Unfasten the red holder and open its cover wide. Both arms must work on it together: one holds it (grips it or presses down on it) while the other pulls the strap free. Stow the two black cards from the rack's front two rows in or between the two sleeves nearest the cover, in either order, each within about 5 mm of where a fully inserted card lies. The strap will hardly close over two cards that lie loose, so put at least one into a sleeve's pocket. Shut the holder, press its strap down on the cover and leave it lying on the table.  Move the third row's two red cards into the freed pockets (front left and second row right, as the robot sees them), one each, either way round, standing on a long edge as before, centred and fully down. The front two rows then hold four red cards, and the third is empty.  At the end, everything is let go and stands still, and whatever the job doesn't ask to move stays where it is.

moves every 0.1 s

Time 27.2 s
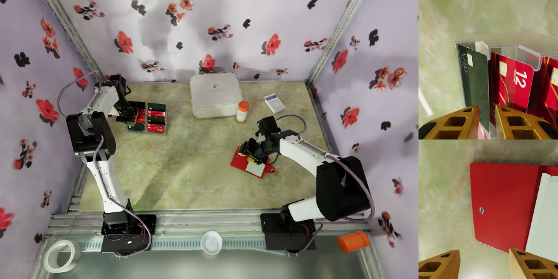C560 R536702345454587517580549465039 L408700388503599513512487598013

R507488501503497501500
R507488500503497501500
R507488500503498501500
R506489500503498500500
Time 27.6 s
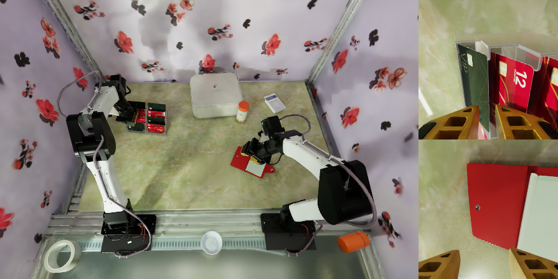C560 R538701344454587518580549465039 L408700388503599513512487598013

R503491501503498500500
R502494502502498500500
R501494503503498500500
R501494503503498501500
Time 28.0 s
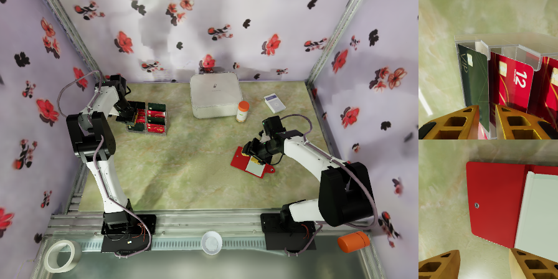C560 R539700344454587518580549466039 L408700388503599513512487598013

R501494504503498501500
R500495503
R499496503
R499496502
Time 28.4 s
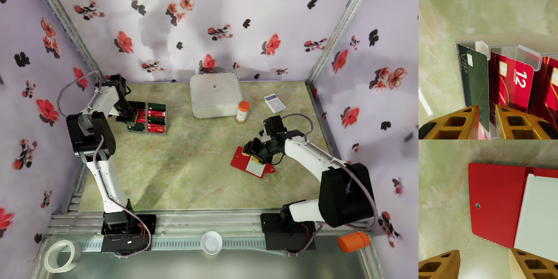C560 R539700344453587518580550468039 L408700388503599513512487598013

R499496503
R499497503
R500497503
R500497503
R500498503
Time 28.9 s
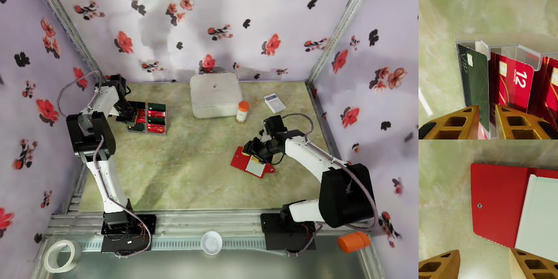C560 R539699344453586518580550468039 L408700388503599513512487598013

R500499502
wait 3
R499506501499501498500 L500503501
R499512501498502496500 L500506502499499500500
R499518502497503495500 L500508502
R500524503496505493500 L499510502
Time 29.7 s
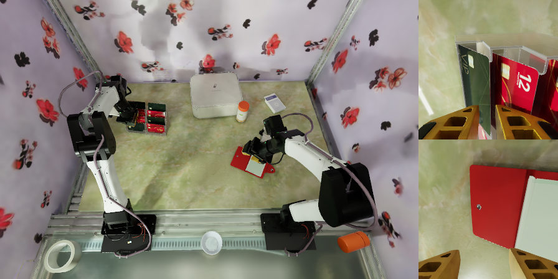C560 R539699345454587518581550468039 L408701388503599512512488599013

R500528504496505493500 L499508501
R500528504497506492500 L499507501
R501523504498505493500 L499505503
R502519501499504495500 L498503505503499501500
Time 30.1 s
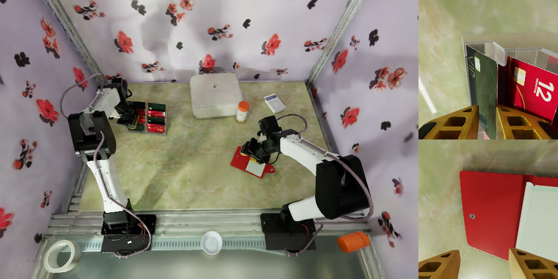C560 R539704346458589518582545464039 L409704386504600509512491599013

R503516500499503496500 L498503504504499501500
R503517498499503496500 L498501502503499501500
R503519497498503496500 L497497501504499501500
R503521495497502496500 L497491503505499501500
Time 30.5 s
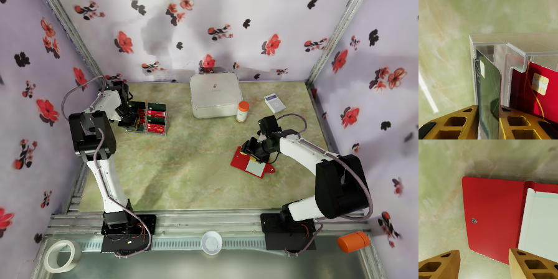C560 R539704347459589520581546464039 L409707384504600506512493599013

R503523494497502496500 L497489501506499501500
R503524493497502496500 L496485502507499501500
R504525493497502496500 L495482503507499501500
R503522494497502497500 L495481503507499501500
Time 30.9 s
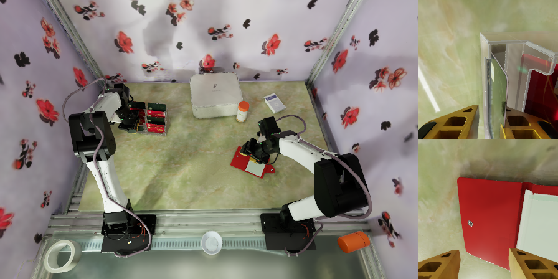C560 R539705347459589519582545464039 L409708382504600506511494599013

R503520494497502497500 L494483502507499501500
R503518494497502497500 L495484503507499501500
R503518494497502497500 L495483505507499502500
R503518493496502497500 L495483506506499502500
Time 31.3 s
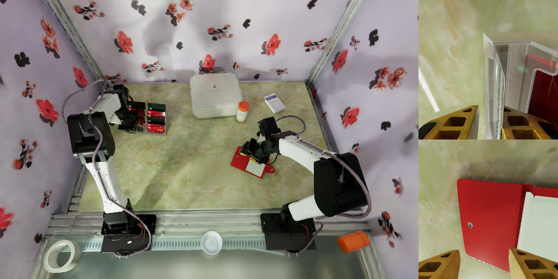C560 R539706347459589520581546464039 L409708381504600506511493599013

R503518493496502497500 L495483506506500502500
R503515494497501497500 L495483506506500501500
R501508497 L495483506506500501500
R501504498 L496484506506500501500
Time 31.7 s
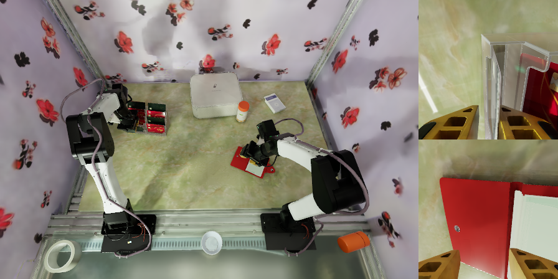C560 R539710346461590518582543462039 L408706382504600509511491599013

R501502498 L497489505504500501500
R501502498 L499496503
R500501498 L499501502
R500501498 L499502502
R501501498 L499502501
R501501498
R501501498
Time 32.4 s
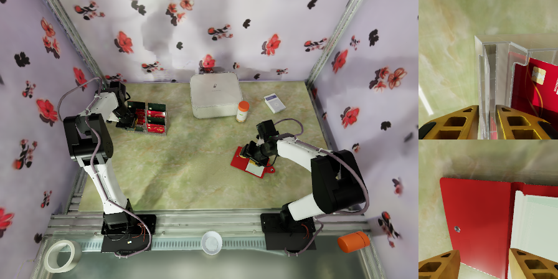C560 R539710346461590518582543462039 L408704383504599512511488599013

R501501498
R501501498
R501501498
R501501498
R501501498
R501501498
hold
L500501500500500500495
L500501500500500500495
L500501500500500500495
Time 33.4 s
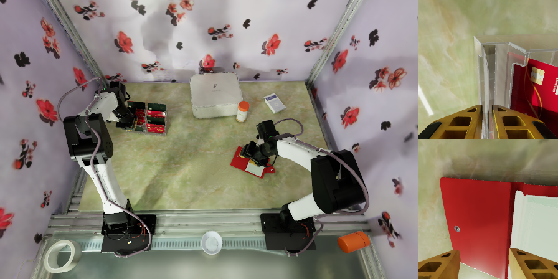C560 R539710346461590518582543462039 L408704383503599512511487599006

L500501500500500500495
hold
hold
hold
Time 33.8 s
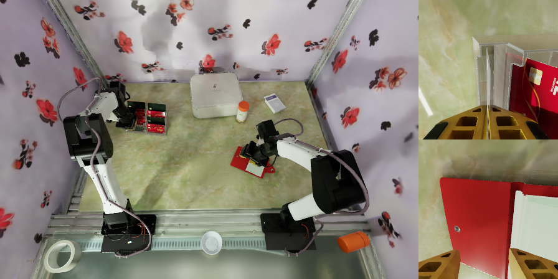C560 R539710346461590518582543462039 L408704383503599513511487599000

L500502499
L500502499
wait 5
R497500501
R495500502
R493496503
R491493504501500502500
R491485505502501505500
R492478507504501508500
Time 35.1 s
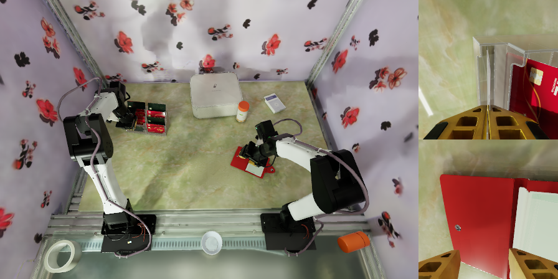C560 R538710346461590518582543462039 L408704383503599513511487599000

R500472503505501510500
R507465498507500512500
R517464493508500514500
R521466489509497514500
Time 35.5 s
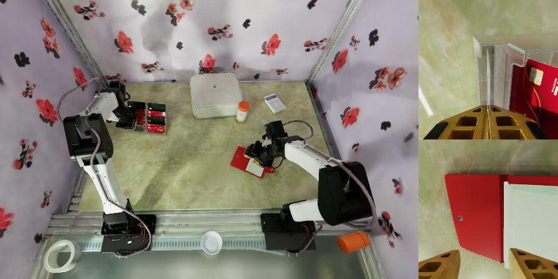C560 R544705344455587522576550459039 L408704383503599513511487599000

R522475487509495515500
R519482487509494514500
R514485488510493513500
R504484494510492511500
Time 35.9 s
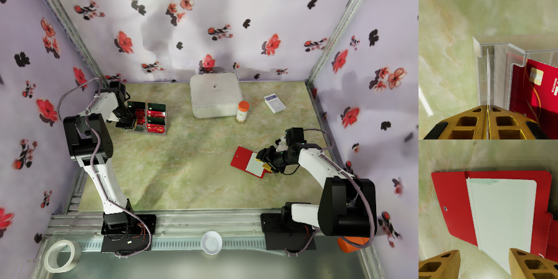C560 R553704339448582524571557458039 L408704383503599513511487599000

R502482498511492510500
R502482500511493509500
R504484500510495508500
R503485500509495507500
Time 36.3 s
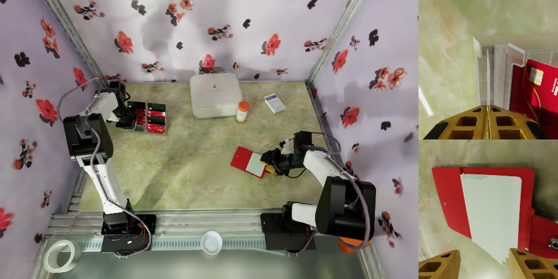C560 R556704337443578526568563462039 L408704383503599513511487599000

R502485501509495507500
R502485501509496507500
R502486500508496507500
R502487500508496507500
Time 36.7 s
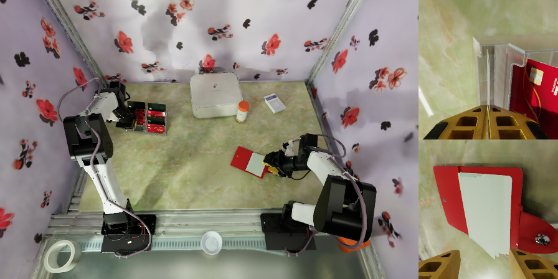C560 R559703335440575527566566464039 L408704383503599513511487599000

R500487502508496506500
R497488503507496505500
R495488503506496505500
R495488504505497504500
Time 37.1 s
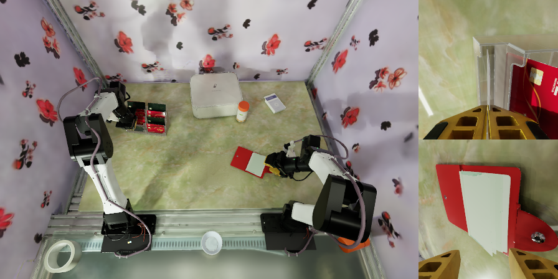C560 R559703335439574528566567466039 L408704383503599513511487599000

R496488505505498504500
R496488505505498504500
R497489505504499504500
R499491505504499502500
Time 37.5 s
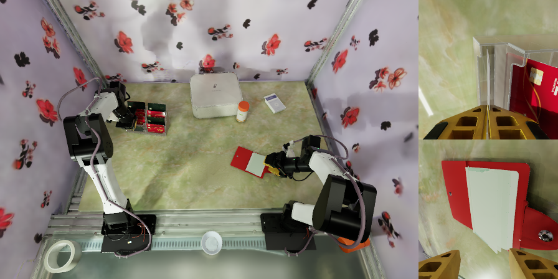C560 R558702335436571528564570468039 L408704383503599513511487599000

R500492506503500501500
R501494506
R501494506
R502496505
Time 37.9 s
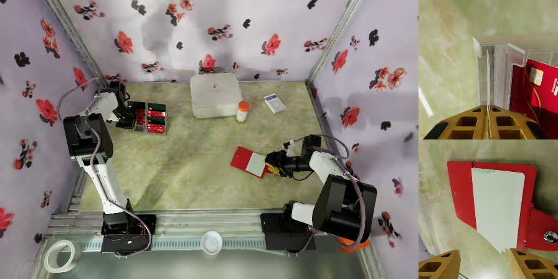C560 R558701335435570529563571469039 L408704383503599513511487599000

R501497503
R501498502
hold
hold
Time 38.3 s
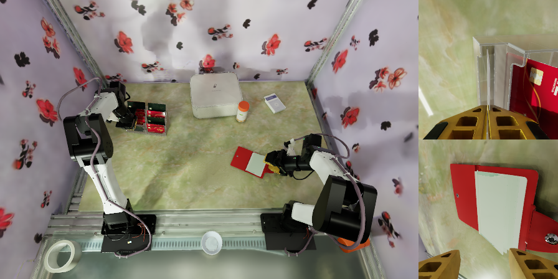C560 R558700336435570530564571470039 L408704383503599513511487599000

hold
hold
R498506500499501498500 L500494498
R496511501498501497500 L500488498
R495516502498501496500 L500480497
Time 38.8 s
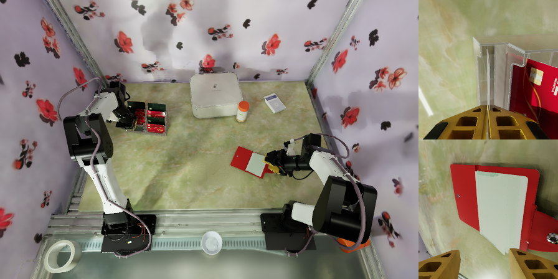C560 R557700336435570529563571469039 L408704383503599513511487599000

R495521501498501495500 L500472497
R496523500497502495500 L500463498
R496524499497502496500 L500456500
R497522500497502496500 L501462499
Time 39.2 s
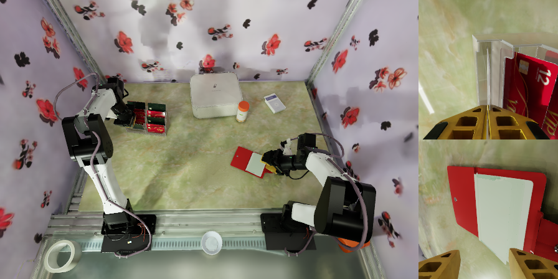C560 R555702337437572530565569469039 L408698383504599512511488599000

R497522499497501497500 L501472496
R498520498497501497500 L500476485
R499517497497501498500 L498475480
R500516496497501498500 L498473476
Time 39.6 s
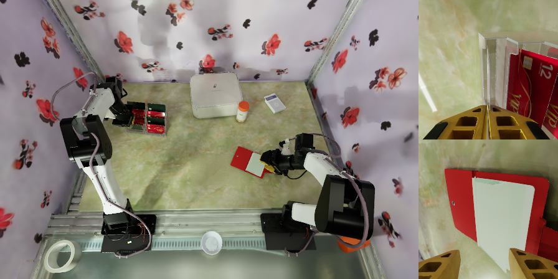C560 R555704338438572530565569469039 L407697380504599510511490599000

R500515495497501498500 L499474481
R500515494497500498500 L500477484
R500515494497500498500 L500480485
R500512495497500498500 L500482484
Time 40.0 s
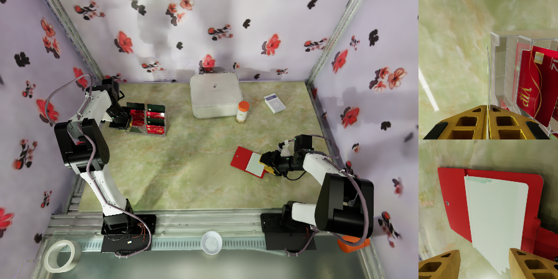C560 R555706337438573529566568467039 L406695375504599510511490599000

R500507498 L500480487
R501503500 L500479488
L501479489
L500480489
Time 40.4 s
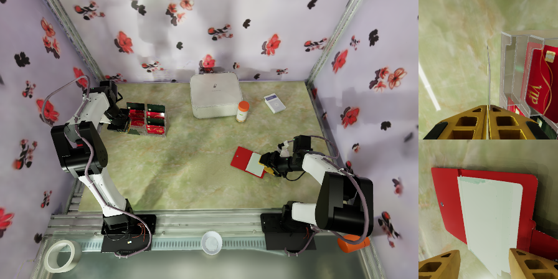C560 R555707337440574529566567467039 L406693372504599510511490599000

L501481491
L501483493
L502483495
L502484497
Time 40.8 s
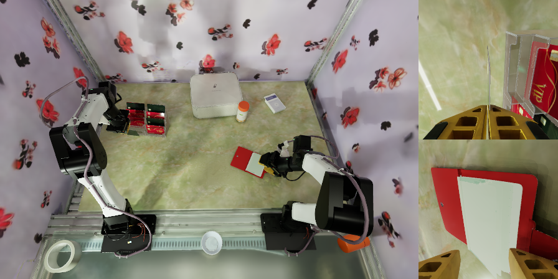C560 R555707337440574529566567467039 L406693371504599510511490599000

L502483497
L502483497
L501483497
L501485497
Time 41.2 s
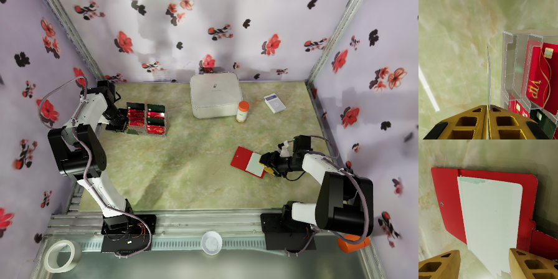C560 R555707337440574529566567467039 L406690371503599512511487599000

L502491497
L501497498
hold
hold
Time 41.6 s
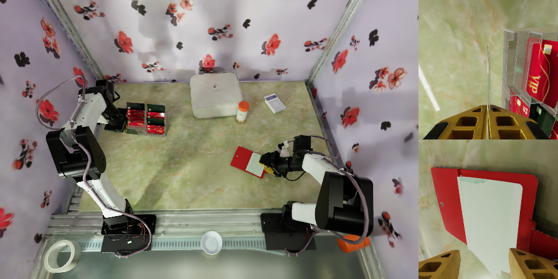C560 R555707337440574529566567467039 L406689370503599512511488599000

hold
L500500502
L500500502
L500500502
L500500502
L500500502
L500500502
L500500502
L500500502
L500500502
L500500502
L500500502
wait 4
R497500500
R495499501
R493499502
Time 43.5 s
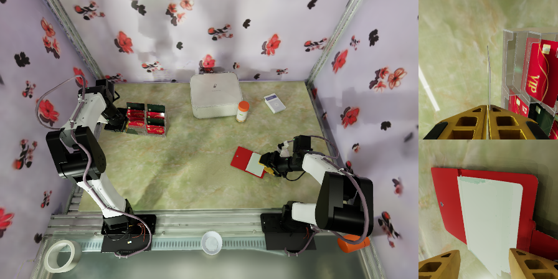C560 R555707337440574529567567467039 L406688370503599512511487599001

R490499503
R489499504
R491498505
R491496506501501501500
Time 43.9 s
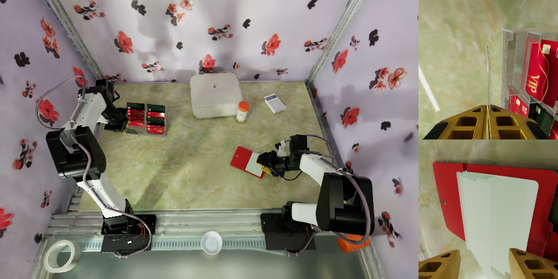C560 R552708337439574528567567468039 L406688370503599512511487599001

R492494507
R495494507
R497494507502502501500
R499494508503502501500
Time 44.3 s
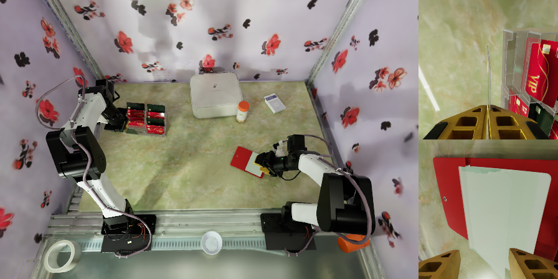C560 R550708337438574526567567467039 L406688370503599512511487599001

R500494508503502501500
R500494508503502501500
R499494508503502501500
R500494508503502500500
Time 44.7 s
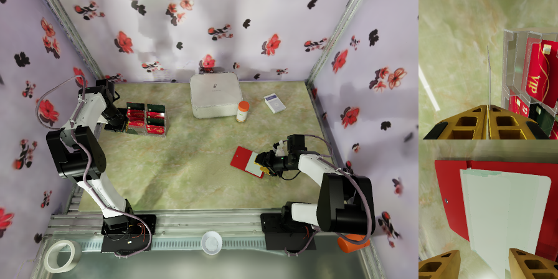C560 R550707338438574527566567466039 L406689370503599512511488599001

R499495506
R499495504
R500496503
R500496502
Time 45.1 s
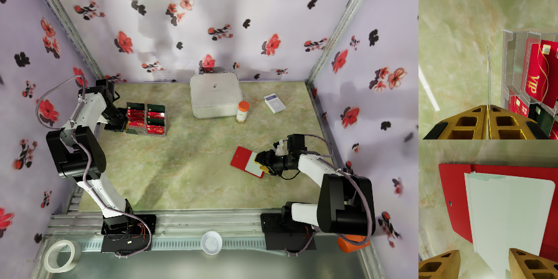C560 R550707338438573528565568466039 L406689370503599512511487599001

R500497502
R501498502
hold
hold
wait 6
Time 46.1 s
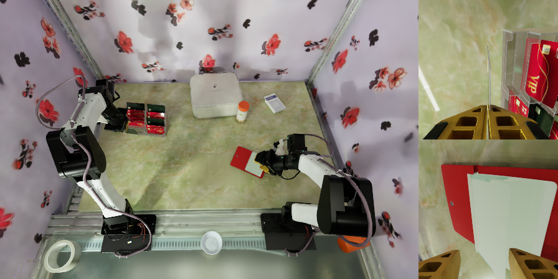C560 R550706339438573529565568467039 L406689370503599512511487599001

hold
hold
hold
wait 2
R496497501500500501500 L509499498503505496500
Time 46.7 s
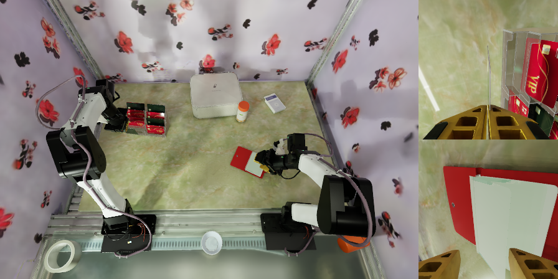C560 R550706339439573530566568468039 L406689370503599513511487599000

R493492503 L518498495506511492500
R488488506 L526497492508516488500
R485485507500501502500 L531495488510520486500
R482485508499502502500 L533489490513521485500
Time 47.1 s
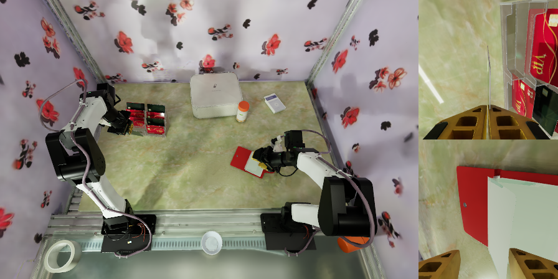C560 R547703341438573529566569470039 L412690368516598516521481596001

R481486509498503501500 L534488491514522485500
R478489511497503498500 L534488491515522484500
R478492512496504496500 L535490491514523484500
R478498513495505494500 L535490490515523484500
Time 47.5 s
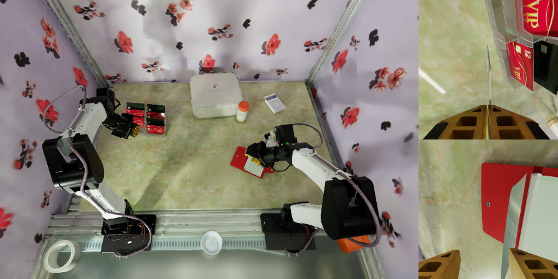C560 R539698344439574528568567471039 L421689366533592521535468588001

R480505513494506493500 L535489491515523484500
R482512513493506492500 L536488490515522483500
R482514514494506492500 L536487490516522483500
R484516515495506491500 L536487488516522483500
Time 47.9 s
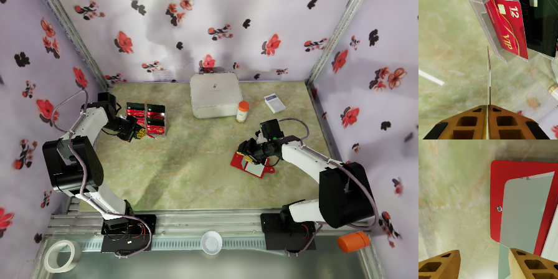C560 R532701346446581523574559467039 L429689365550584522544453577001

R485518515496505491500 L536486488516523483500
R488520514498505492500 L538486488516523482500
R489522513498505493500 L539486487516523482500
R492521511499505495500 L539488486516523482500
